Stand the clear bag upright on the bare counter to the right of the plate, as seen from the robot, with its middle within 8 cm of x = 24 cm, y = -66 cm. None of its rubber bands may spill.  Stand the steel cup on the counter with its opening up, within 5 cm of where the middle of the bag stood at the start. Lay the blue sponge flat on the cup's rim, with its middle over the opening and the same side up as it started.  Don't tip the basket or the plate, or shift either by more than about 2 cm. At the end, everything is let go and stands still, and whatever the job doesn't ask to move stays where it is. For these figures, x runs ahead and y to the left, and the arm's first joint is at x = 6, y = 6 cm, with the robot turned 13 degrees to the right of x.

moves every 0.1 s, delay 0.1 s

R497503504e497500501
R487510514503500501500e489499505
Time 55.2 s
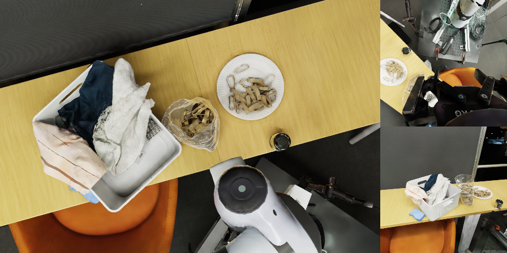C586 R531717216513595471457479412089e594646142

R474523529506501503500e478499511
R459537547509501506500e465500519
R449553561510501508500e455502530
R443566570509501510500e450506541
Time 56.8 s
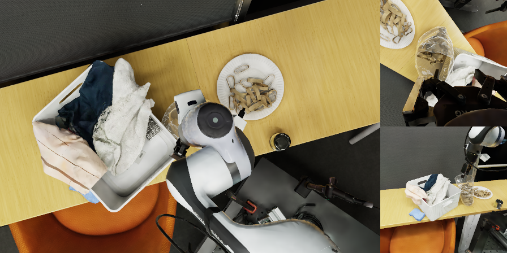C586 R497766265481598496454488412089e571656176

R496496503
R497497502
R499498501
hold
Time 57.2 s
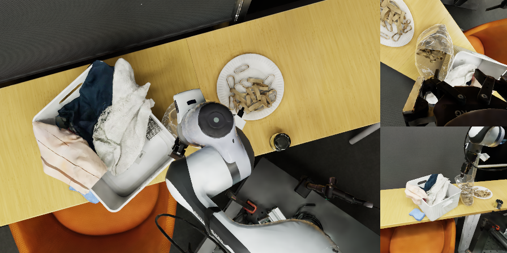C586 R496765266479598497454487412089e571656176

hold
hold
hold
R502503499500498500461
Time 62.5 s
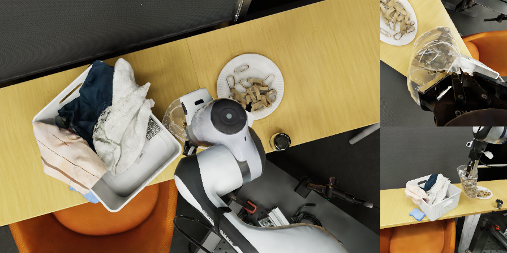C586 R501762264479598493464486408009e573655173

R499499502
R499499502
hold
hold
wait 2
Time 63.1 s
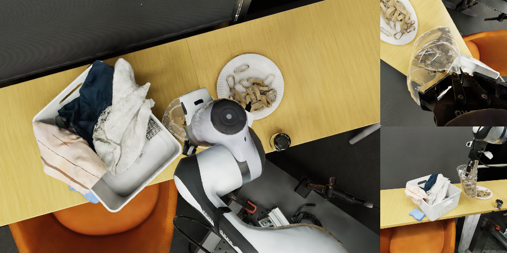C586 R501762264479598494464487408009e573655173

hold
R505500502
R509500504
R521500510
R531500516501501500491
R541500520
R546500522500501500491
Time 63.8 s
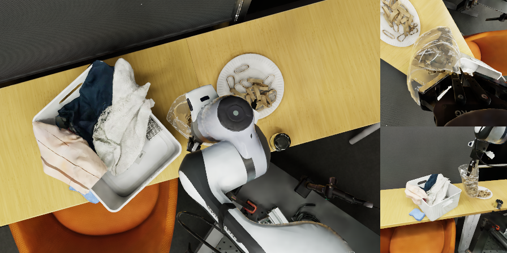C586 R505762267479598495462487408009e574655174

R547499521
R546499520
R544499518499500500491
R543498517
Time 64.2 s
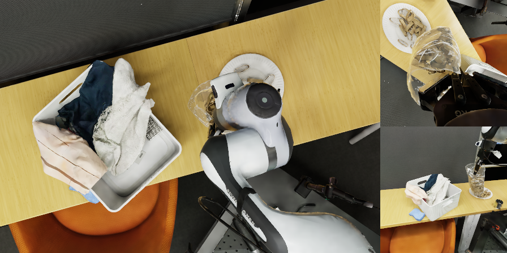C586 R519763275479598497460489409009e577655175

R542498517
R542498518498499501491
R542498520
R542498521497500501491
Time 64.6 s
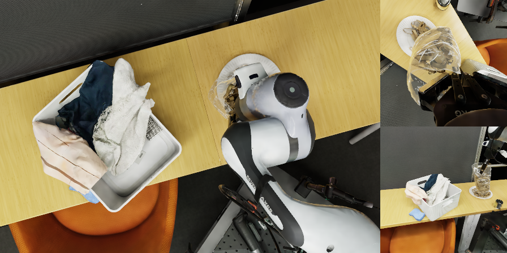C586 R532763281480598498457490410009e580655176

R541499521497500501491
R540500522497500501491
R540500522497499501491
R540500523497499501491
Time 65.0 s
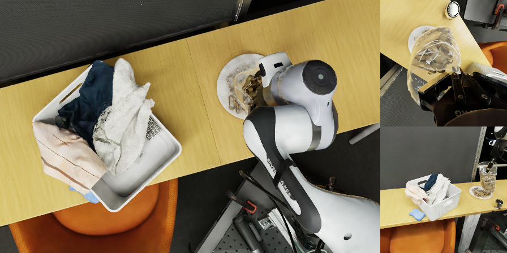C586 R545762287480598499455489411009e583656179

R541500523498499502491
R541500524
R541500523498499501491
R541500523497499501491
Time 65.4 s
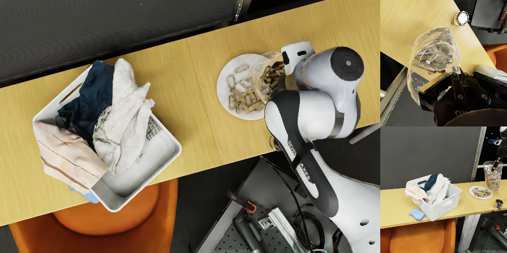C586 R558762294480598499453490412009e586658182

R540500523497499501491
R541500524497499501491
R542501524
R542501524498499501491
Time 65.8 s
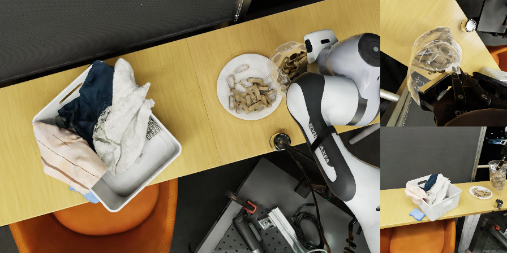C586 R571762300480598499451489414009e589661187

R542501524
R542501524498499501491
R542501525
R543501525498499501491
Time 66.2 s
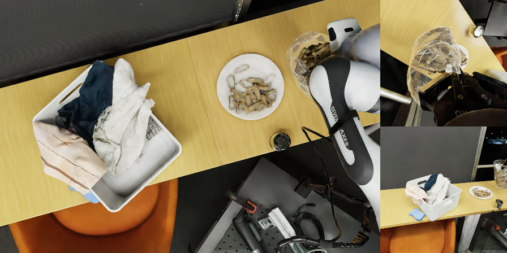C586 R583762307479598500449489415009e592664192

R543502525
R543502525498499501491
R543502525
R542503526498499501491
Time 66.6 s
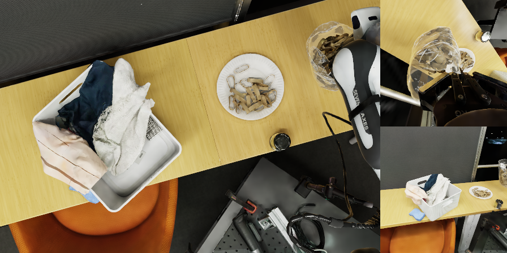C586 R598762314479598500447489416009e597671198

R540510525
R538518524498499500491
R529531518
R520541513498498500491
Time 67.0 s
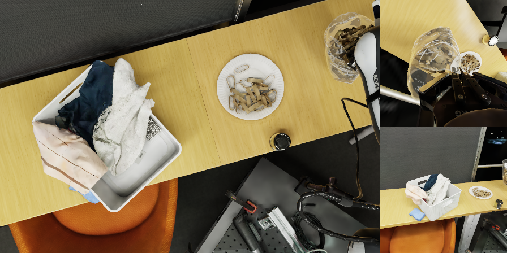C586 R608764320479598501445489417009e601677203

R510547507498497500491
R505549506498497500491
R502540505499497500491
R502531504500497500491
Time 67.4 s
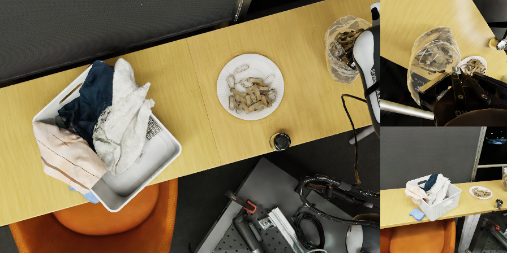C586 R612777321478598498445486418009e603684208

R501519504501497500491
R501511504501497500491
R500505503501497500491
R500503502501497500491
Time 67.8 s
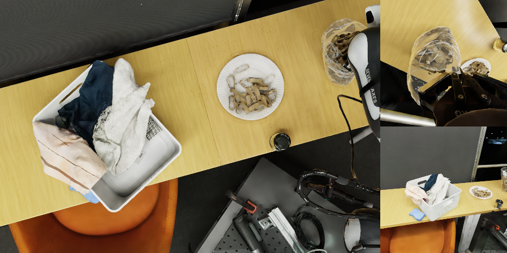C586 R612783322478598498445486418009e603687209

R500503502500497500540
R499503501500497500540
R499503501500497500539
R499506499499497500528
